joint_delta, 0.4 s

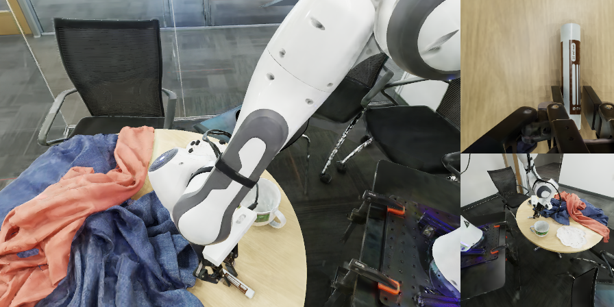R joints 4 51 13 -105 3 130 23, 466 194 14, -45 10 -89, 20 98 0, 24. Camera 349 462 723, 29 -65 -71, -91 -42 1

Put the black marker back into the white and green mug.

R500446502455500511508477
